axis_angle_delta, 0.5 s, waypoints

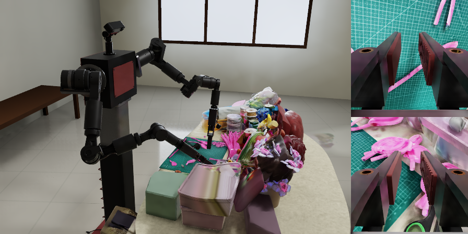R 566 -144 58, 63 45 -63, 65 -75 10, 22. L 507 70 59, -3 -26 -96, 17 -95 25, 21. Camera 939 -1677 888, -32 88 -34, 94 34 0

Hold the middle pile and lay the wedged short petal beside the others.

right position: 0.2 0.1 -0.2; rotation: 0.22 -0.96 0.14 0.1; gripper: 2.4
left position: 1.9 -13.4 -0.7; rotation: -0.13 -0.56 -0.82 14.8; gripper: 2.2
